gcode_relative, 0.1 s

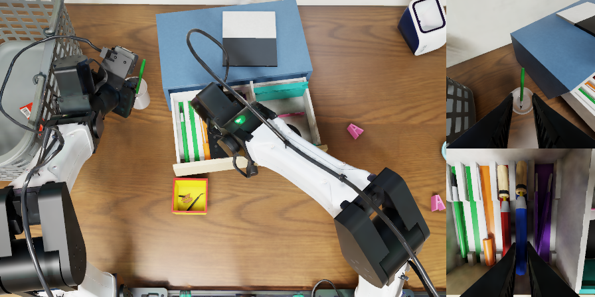R 334 21 92, 31 5 -95, 16 -99 0, 15. L 462 244 133, 74 -29 -60, -43 -90 -10, 30. Camera 33 39 898, 33 0 -94, 0 -100 0

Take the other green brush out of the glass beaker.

T1 G91 G1 X0.2 Y0.4 Z0.0 A0.1 B0.1 C-0.4 S27.8
T2 G91 G1 X0.0 Y0.0 Z0.0 A0.0 B0.0 C0.0 S29.9
